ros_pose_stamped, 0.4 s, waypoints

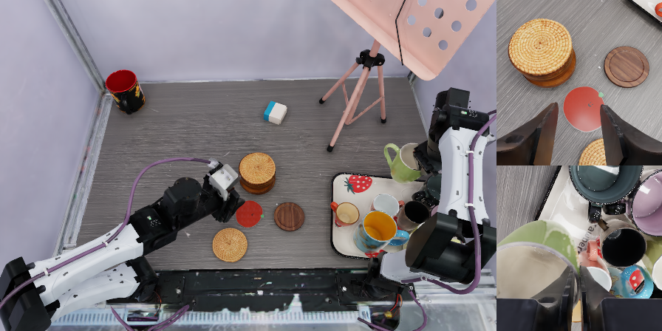R 247 -421 192, 15 -39 -91, -94 -35 0, 6. L 199 58 167, 59 -72 -37, -78 -63 -1, 42. Camera -172 10 951, 50 2 -86, -1 -100 -2
right_pose: {position: {x: 0.2468, y: -0.4206, z: 0.1922}, orientation: {x: 0.802, y: -0.557, z: 0.178, w: 0.121}}
right_gripper: {position: 0.0063}
left_pose: {position: {x: 0.1991, y: 0.0576, z: 0.1666}, orientation: {x: 0.747, y: -0.359, z: 0.508, w: 0.236}}
left_gripper: {position: 0.0422}

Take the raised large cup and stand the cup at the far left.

right_pose: {position: {x: 0.2458, y: -0.4211, z: 0.1942}, orientation: {x: 0.801, y: -0.557, z: 0.182, w: 0.121}}
right_gripper: {position: 0.0000}
left_pose: {position: {x: 0.1562, y: 0.0001, z: 0.2083}, orientation: {x: 0.704, y: -0.399, z: 0.511, w: 0.290}}
left_gripper: {position: 0.0424}
